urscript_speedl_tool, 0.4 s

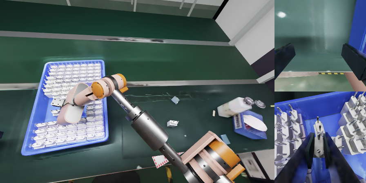R -258 481 160, -66 75 4, 6 1 100, 13. L -479 475 51, 3 100 3, 99 -3 14, 78. Camera 572, 11 86 49, 99 -13 0

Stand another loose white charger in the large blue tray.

speedl(in_tool([-0.017, -0.002, 0.018, 0.00, 0.00, 0.00]), a=5) # right
rq_move(255) # right
speedl(in_tool([0.000, 0.000, 0.000, 0.00, 0.00, 0.00]), a=5) # left
rq_move(0) # left
